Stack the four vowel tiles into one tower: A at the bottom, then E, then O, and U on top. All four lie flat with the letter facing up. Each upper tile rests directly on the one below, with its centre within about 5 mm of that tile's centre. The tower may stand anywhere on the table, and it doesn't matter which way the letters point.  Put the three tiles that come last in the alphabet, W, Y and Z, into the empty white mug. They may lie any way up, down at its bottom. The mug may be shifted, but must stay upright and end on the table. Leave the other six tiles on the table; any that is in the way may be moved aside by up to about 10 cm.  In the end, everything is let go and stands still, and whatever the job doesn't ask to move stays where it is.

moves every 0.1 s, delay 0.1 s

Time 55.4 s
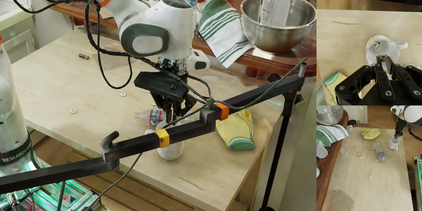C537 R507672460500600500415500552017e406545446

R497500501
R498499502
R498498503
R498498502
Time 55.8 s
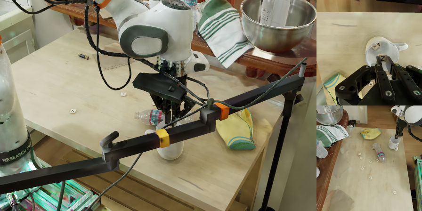C537 R506673459500600500416500554017e406545446

R499498501
hold
hold
hold
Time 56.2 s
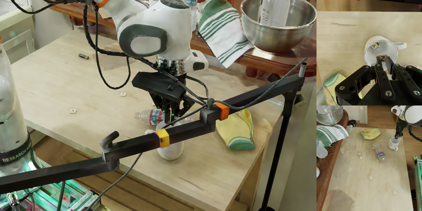C537 R506672460500600500416500554017e405545446

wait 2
R500510500
R500519499
R500529499
R501536499
R502535500
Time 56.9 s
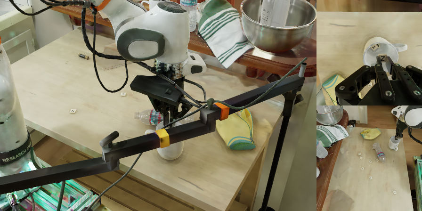C537 R505675459501600500416501554017e406545446

R504532501
R505524502501500501514
R505518502501500501510
R505512502502500501510
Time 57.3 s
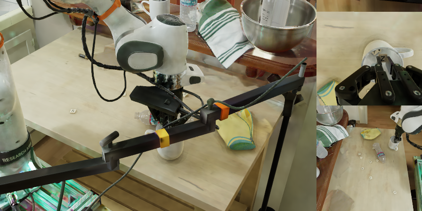C537 R505683459501600499416501554021e411546448

R504508502
R504506501
R504505501
R504498501
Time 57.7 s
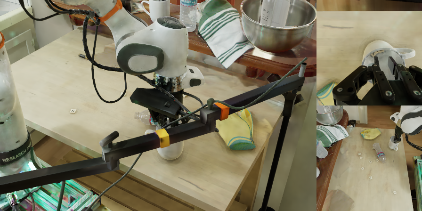C537 R505684459501600499416501555027e412546449

R504491502
R503475504501493501500
R502459507501487501500
R494448525500483501511
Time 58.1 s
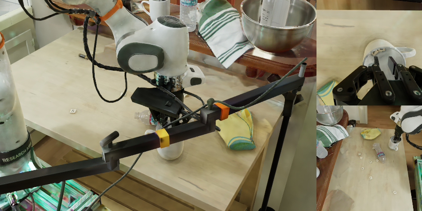C537 R506682460501600500415501552027e411546448

R487442542500481501511
R482451550500482502508
R481461551499483502500
R482471545498485502500
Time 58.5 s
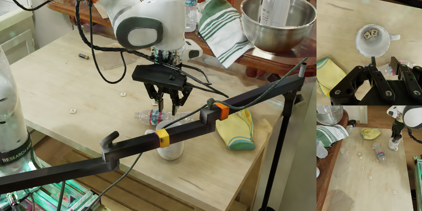C537 R503669472502600502407501538038e402544445

R487480531498488502500
R488486531498489502500
R488488533498489502500
R487489539498488502500
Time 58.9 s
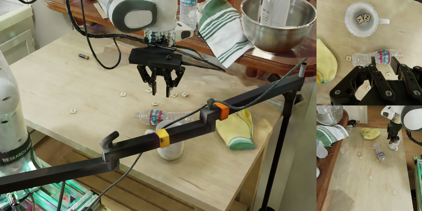C537 R499664484502600502404501526038e398544445

R489490534498489502500
R489497535498489503500
R489505536498489503500
R488512540498488503500
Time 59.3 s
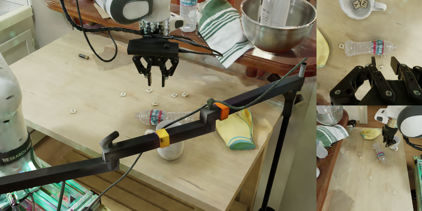C537 R496662494503600502401502516038e398544446

R491513534499490503500
R495523531499490503500
R499532527500489502500
R501540527500488502500
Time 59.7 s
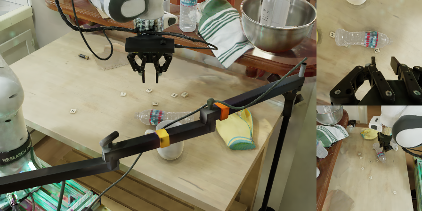C537 R491666503501600500400501505038e400544449

R501536523500490502500
R501541518500490502500
R501542514500490502500
R501542511500490501500
